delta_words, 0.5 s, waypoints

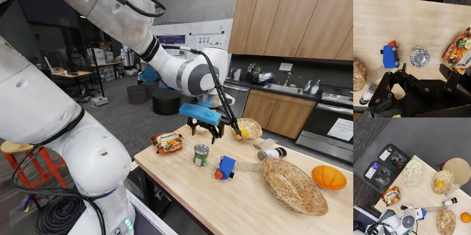R 119 345 454, 0 100 1, -80 0 61, 88. Camera 473, 1 47 88, 100 -2 0

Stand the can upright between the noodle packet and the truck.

R up 3 near 3 tipnear 1 cw 1 close 1
